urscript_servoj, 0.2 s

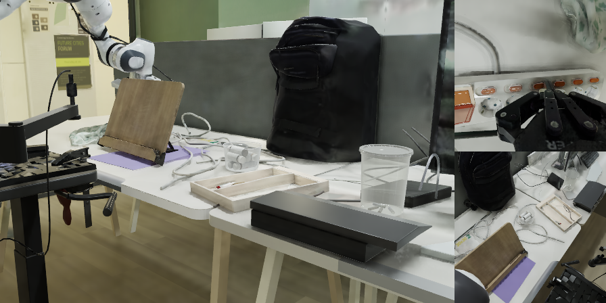R joints 4 50 11 -89 9 139 -6, 673 199 58, -4 23 -97, -17 96 23, 0. Camera -435 -1421 337, 70 68 -21, 70 -72 0
servoj([0.0729, 0.8768, 0.1890, -1.5530, 0.1600, 2.4345, -0.1077])
rq_move(255)

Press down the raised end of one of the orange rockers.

servoj([0.0768, 0.8719, 0.1850, -1.5522, 0.1567, 2.4303, -0.1034])
rq_move(254)
